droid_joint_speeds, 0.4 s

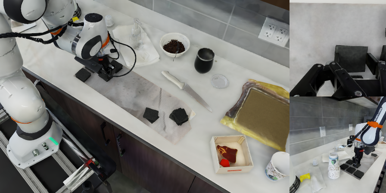R joints -2 7 11 -157 -7 164 6, 386 73 21, 0 0 -100, -16 99 0, 49. Camera -50 -661 1043, 39 41 -82, 72 -69 0

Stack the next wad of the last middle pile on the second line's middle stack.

[-0.01, -0.01, 0.01, 0.00, 0.00, 0.00, -0.01, 0.90]
